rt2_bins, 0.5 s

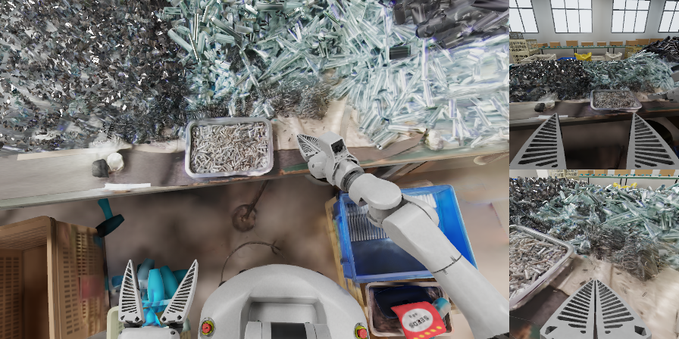R 708 -32 -3, 69 43 -59, 53 -85 -1, 0. L 340 274 185, 93 4 -36, 4 -100 -1, 119. Camera 360 75 796, 30 3 -95, 3 -100 -2

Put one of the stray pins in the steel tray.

0 120 164 159 128 128 128 255 128 128 128 128 128 128 2
